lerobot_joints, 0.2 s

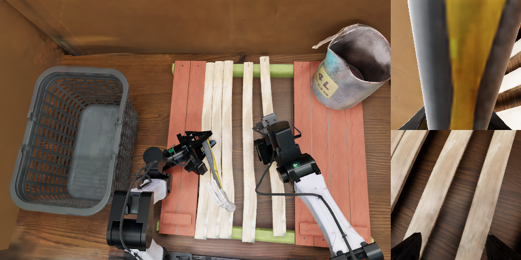R joints 22 95 68 -32 -3 0, 391 -81 139, 49 25 -84, 38 -92 -5, 53. L joints -1 109 36 72 61 61, 386 93 165, 47 -88 -1, -46 -24 -86, 38. Camera 156 7 1128, 26 13 -96, 4 -99 -13
{"right_j1.pos": 22.1, "right_j2.pos": 95.3, "right_j3.pos": 68.4, "right_j4.pos": -31.6, "right_j5.pos": -3.0, "right_j6.pos": 0.1, "right_grip.pos": 52, "left_j1.pos": -0.7, "left_j2.pos": 109.4, "left_j3.pos": 35.6, "left_j4.pos": 71.9, "left_j5.pos": 61.0, "left_j6.pos": 60.6, "left_grip.pos": 37}

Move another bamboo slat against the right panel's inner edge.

{"right_j1.pos": 22.4, "right_j2.pos": 100.4, "right_j3.pos": 69.5, "right_j4.pos": -33.2, "right_j5.pos": 6.2, "right_j6.pos": 11.9, "right_grip.pos": 53, "left_j1.pos": -0.7, "left_j2.pos": 109.4, "left_j3.pos": 35.6, "left_j4.pos": 71.9, "left_j5.pos": 61.0, "left_j6.pos": 60.6, "left_grip.pos": 0}
